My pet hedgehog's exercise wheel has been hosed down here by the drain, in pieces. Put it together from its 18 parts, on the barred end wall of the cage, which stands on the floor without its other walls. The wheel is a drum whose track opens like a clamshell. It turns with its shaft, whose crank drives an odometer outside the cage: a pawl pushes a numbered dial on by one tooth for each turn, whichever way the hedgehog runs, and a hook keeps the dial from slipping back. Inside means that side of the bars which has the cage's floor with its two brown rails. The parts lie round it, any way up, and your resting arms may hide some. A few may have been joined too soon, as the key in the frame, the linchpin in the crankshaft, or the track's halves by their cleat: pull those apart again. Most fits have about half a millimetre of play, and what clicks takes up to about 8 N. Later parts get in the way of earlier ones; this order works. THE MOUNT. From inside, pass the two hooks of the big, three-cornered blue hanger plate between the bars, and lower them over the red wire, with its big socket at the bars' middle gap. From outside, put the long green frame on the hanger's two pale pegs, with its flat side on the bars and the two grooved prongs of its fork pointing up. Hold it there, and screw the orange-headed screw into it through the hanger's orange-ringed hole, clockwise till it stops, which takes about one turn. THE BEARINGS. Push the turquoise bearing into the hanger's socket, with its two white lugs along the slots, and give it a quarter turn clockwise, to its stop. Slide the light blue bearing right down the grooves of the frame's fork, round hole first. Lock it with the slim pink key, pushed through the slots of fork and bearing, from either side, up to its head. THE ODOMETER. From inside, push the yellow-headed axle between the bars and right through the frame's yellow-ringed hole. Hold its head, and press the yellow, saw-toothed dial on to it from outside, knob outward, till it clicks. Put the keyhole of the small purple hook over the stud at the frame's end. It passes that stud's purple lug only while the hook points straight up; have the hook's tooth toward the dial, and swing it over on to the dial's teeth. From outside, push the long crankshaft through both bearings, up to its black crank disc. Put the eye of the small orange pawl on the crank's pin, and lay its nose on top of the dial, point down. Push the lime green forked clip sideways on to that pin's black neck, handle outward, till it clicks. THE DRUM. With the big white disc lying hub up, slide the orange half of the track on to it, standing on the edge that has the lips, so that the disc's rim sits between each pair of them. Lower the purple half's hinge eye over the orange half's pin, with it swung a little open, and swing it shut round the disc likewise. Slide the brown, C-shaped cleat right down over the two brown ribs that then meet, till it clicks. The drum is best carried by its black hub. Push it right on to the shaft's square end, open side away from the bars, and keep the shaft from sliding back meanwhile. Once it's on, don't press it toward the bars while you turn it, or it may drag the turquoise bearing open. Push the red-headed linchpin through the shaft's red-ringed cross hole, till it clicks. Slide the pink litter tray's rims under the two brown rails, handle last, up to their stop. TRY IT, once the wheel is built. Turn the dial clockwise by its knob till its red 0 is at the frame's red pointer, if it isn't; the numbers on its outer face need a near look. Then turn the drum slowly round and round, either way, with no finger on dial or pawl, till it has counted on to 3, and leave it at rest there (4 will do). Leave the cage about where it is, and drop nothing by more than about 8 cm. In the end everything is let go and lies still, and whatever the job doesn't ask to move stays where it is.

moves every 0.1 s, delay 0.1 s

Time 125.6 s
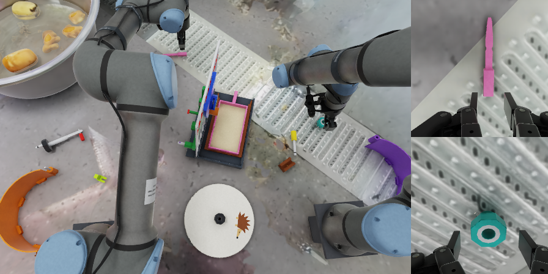C569 R634733356525597500500500600066 L482728444499600501491499600031

R503511500
R503511500
R503510501
R502507501
R501503501
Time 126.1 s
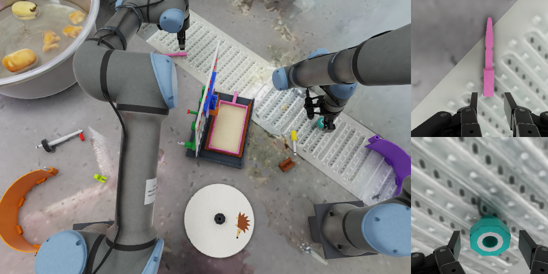C569 R635738356525597500500500600066 L482728444499600501491499600031

hold
R501500500500500500460
R501500500500500500460
R501500500500500500460
R500500500501499500460
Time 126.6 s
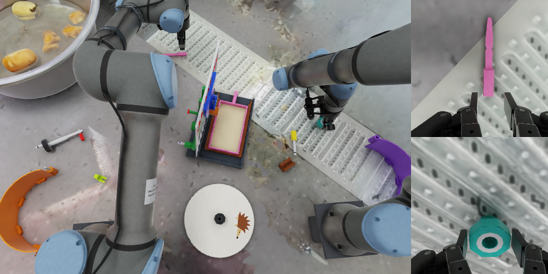C569 R635738356525597500500500600044 L482728444499600501491499600031

R500500500501499500460
R500500500500500500460
R500500500500500500460
hold
hold
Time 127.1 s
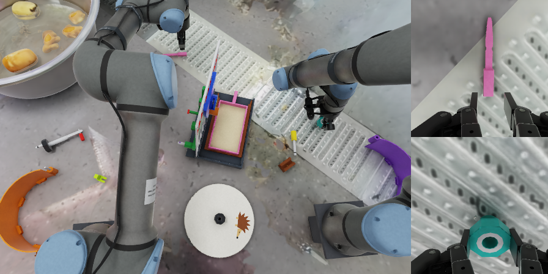C569 R635738356525597501499499600044 L482728444499600501491499600031

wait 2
R500495500
R500490500
R500486500
R500485500
R500485500
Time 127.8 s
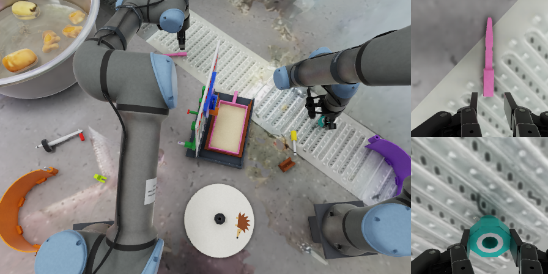C569 R635734356526597501499499600044 L482728444499600501491499600031

R500485500
R500490500
R500495500
hold
hold
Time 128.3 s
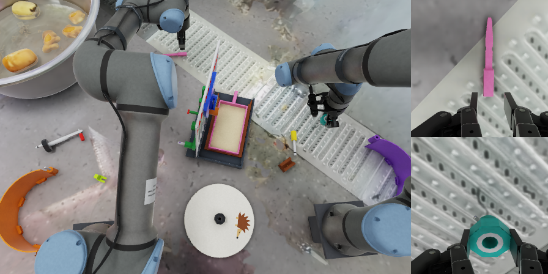C569 R635730356525597501499500600044 L482728444499600501491499600031

R496499501501500501490
R486500503505500504490
R470501506510500509490
R455501509514499514490
R442498510517498519490
R433494510520496522490
R428488507520495524490
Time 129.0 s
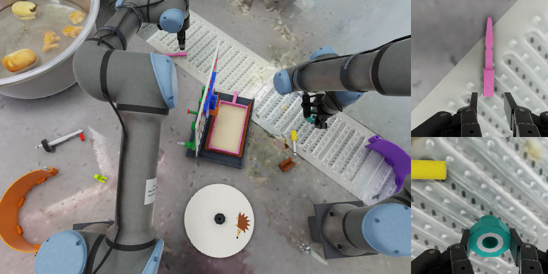C569 R615730360503597522499478598044 L482728444499600501491499600031

R426482505519494525490
R429476500517493525490
R434474496516493524490
R445474493513493521490
R457478492510494516490
